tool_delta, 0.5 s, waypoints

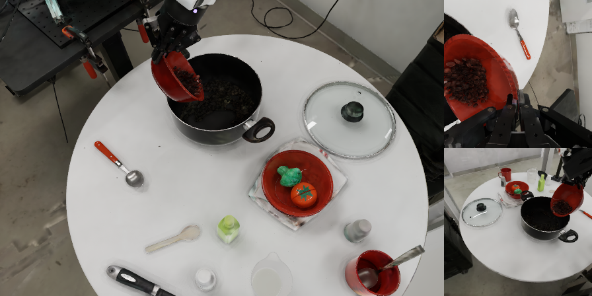R -138 526 486, -51 84 -18, -79 -54 -28, 3. Camera 774, -1 89 46, 100 1 0

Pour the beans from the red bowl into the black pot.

R513451466459501499497
